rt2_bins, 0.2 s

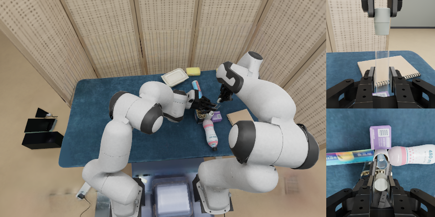R 429 -341 253, -3 22 -97, -100 0 3, 18. L 427 -315 158, -16 -96 -25, -99 15 5, 20. Camera -143 17 1159, 51 -1 -86, -7 -100 -3

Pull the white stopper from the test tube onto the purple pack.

0 128 128 128 128 128 128 255 128 128 128 128 128 128 255
